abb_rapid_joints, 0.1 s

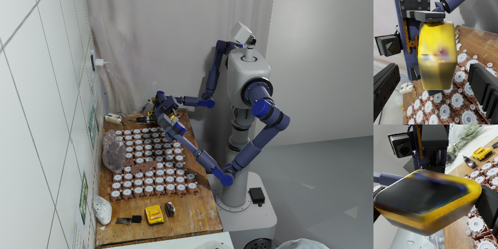R joints -77 99 88 -88 81 97 -37, 432 9 232, -15 99 -4, 74 9 -66, 66. L joints 54 88 -63 -92 -80 76 96, 434 44 237, -7 -95 -29, -66 26 -70, 55. Camera 515 1619 1291, -9 -82 -56, -99 11 0
T_ROB_R: MoveAbsJ [-77.3,98.6,88.0,-88.1,80.7,97.2,-37.5], vmax, fine, tool0;
T_ROB_R: g_MoveTo 66.1;
T_ROB_L: MoveAbsJ [53.5,87.9,-62.9,-91.6,-80.2,76.4,96.5], vmax, fine, tool0;
T_ROB_L: g_MoveTo 55.2;

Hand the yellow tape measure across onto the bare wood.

T_ROB_R: g_MoveTo 25.6;
T_ROB_L: MoveAbsJ [53.6,88.4,-62.4,-91.4,-79.7,76.0,96.6], vmax, fine, tool0;
T_ROB_L: g_MoveTo 52.8;
